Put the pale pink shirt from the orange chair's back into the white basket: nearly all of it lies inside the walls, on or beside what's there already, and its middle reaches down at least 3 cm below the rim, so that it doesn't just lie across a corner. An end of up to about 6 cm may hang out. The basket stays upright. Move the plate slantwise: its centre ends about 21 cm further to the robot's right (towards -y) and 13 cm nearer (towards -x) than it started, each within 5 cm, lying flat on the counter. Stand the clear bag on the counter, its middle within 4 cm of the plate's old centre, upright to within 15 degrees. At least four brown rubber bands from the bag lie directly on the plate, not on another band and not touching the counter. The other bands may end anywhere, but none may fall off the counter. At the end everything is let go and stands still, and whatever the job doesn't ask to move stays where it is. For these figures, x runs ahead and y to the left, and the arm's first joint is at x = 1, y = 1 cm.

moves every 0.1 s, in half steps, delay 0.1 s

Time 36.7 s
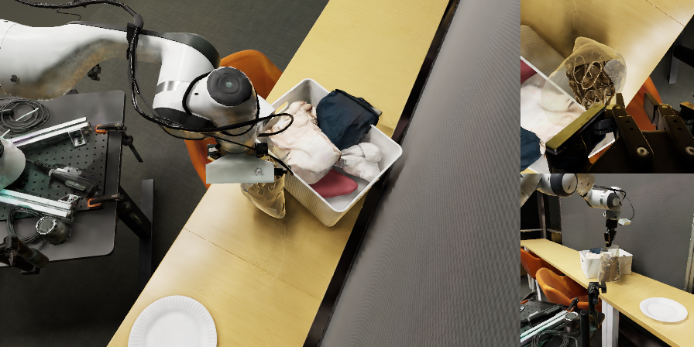C563 R490699356498599510400498495031e373615360

R501566503482498496500
R503562499487498496500
R502560492487500494500
R503544490489500495500
R502538492494500495500
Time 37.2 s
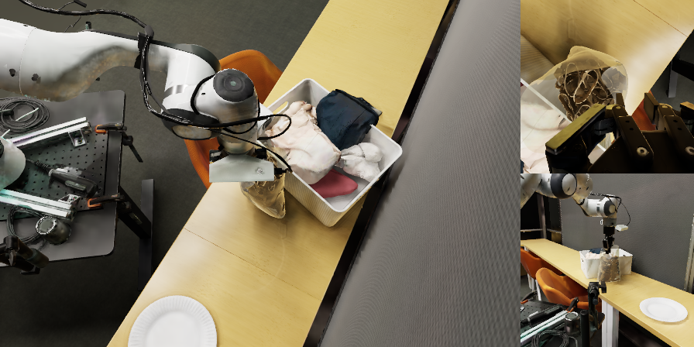C563 R490711357497600502400498494031e374616361

R503530495496500496500
R504528493496500494500
R505528494496500494500
R504526496496500494500
R504526496496500496500
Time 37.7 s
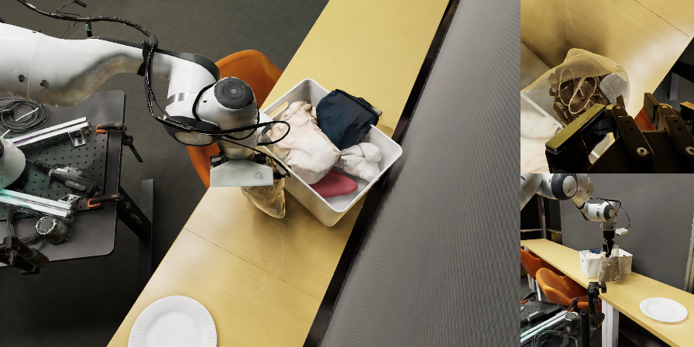C563 R490716357497600502400498494031e375617361

R504524496496500496500
R504524496496500496500
R504518496496500494500
R504512496496500494500
R504508496496500494500
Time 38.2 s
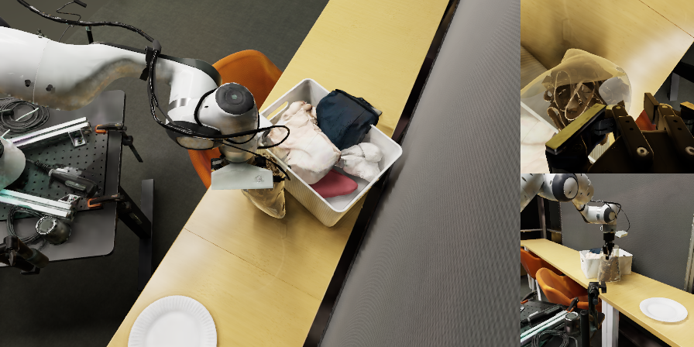C563 R490719357497600502400497494031e376619361

R504504496496500496500
R504504496496500496500
R504504496496500496500
R502504496496500496500
hold
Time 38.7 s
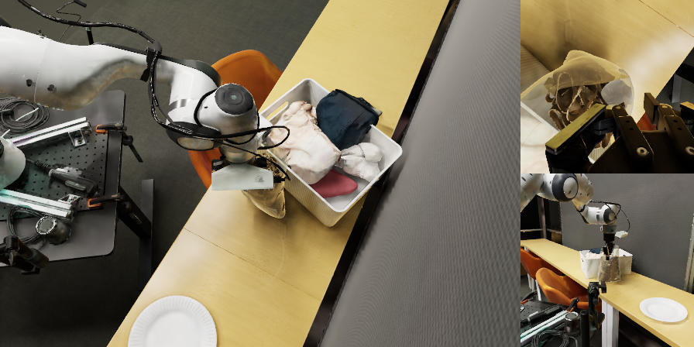C563 R491720356499600501400499494031e376619361

R496498498
R496494500
R496490500
R496492500
R496494500
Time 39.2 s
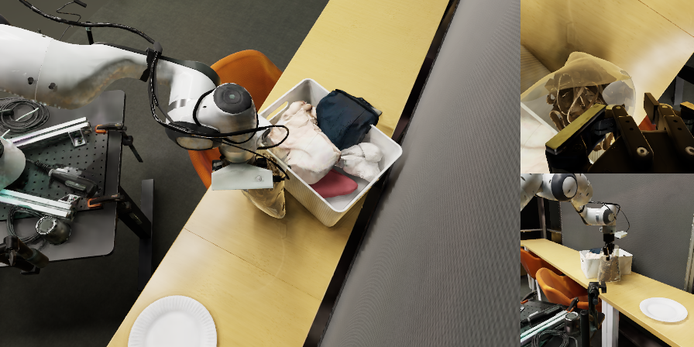C563 R491720356500600500400500494031e376618362

hold
hold
hold
hold
hold
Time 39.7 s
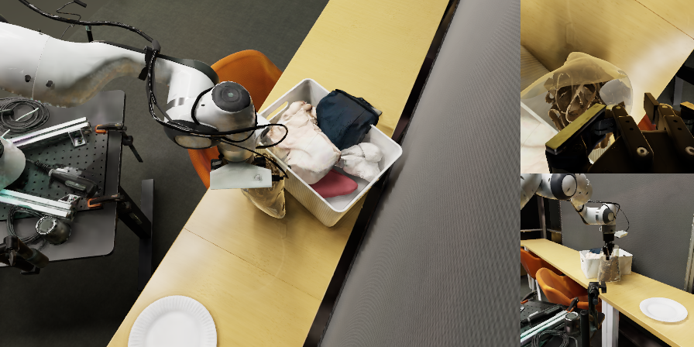C563 R490719356500600500400499494031e375617362

hold
R502502501502500501469
R502502501502500501469
R502502501502500501472
R502502501502500501482
R502502501502500501492
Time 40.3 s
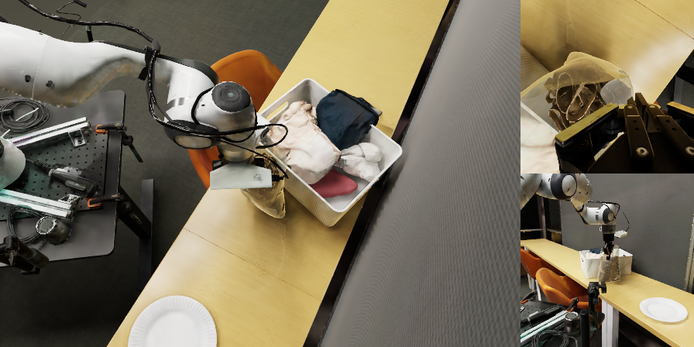C563 R490719356500600500400500494004e376617362

hold
hold
hold
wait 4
R501470503
R501440503
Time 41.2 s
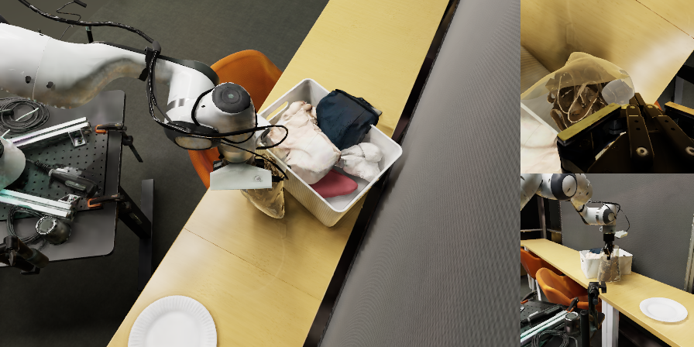C563 R490719356500600500400500495004e376617362

R499442502
R498452504
R501462503
R499470502
R499472502
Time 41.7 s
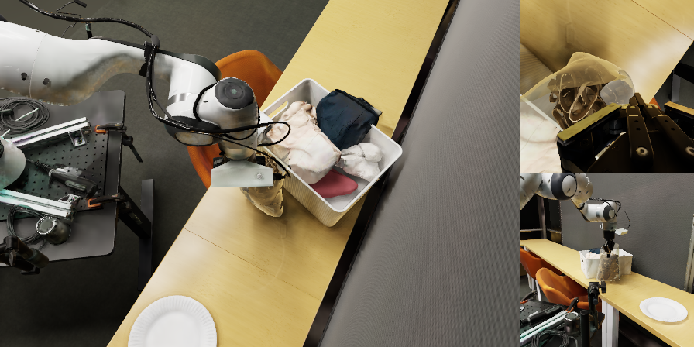C563 R490715356498600501400498495004e375617362

R499472502
R499474502
R497480501
R496488500
R494498499
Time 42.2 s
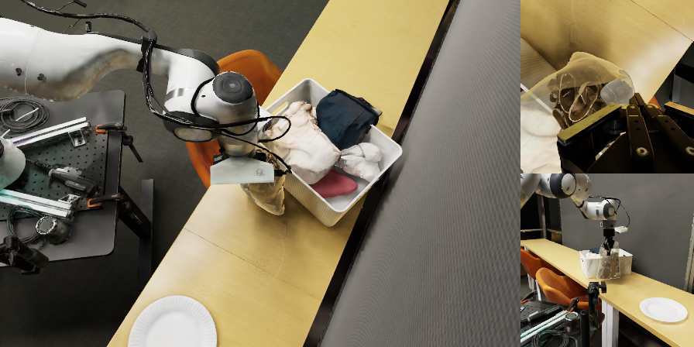C563 R491711356499600500400499494004e375616362

R494506499
R496508500
R498506499
hold
hold
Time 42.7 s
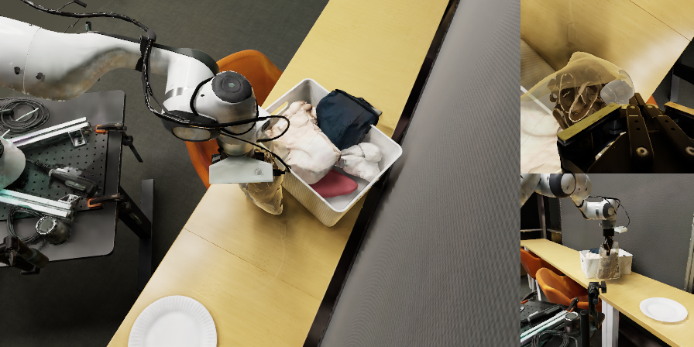C563 R490712356498600501400498494004e374615362

R504498497
R503498499
hold
hold
hold
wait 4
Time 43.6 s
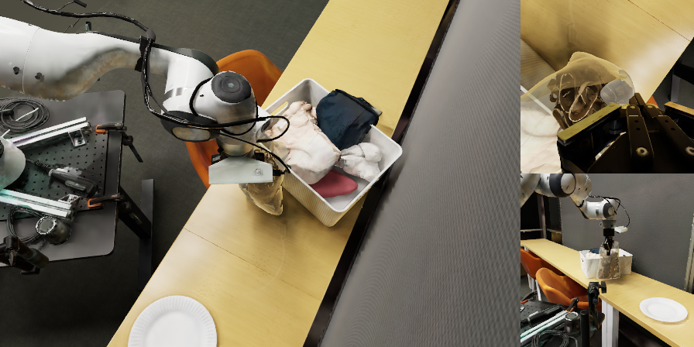C563 R490712356499600500400499494004e374615362

hold
hold
hold
R487500476
R474500449
R458500426
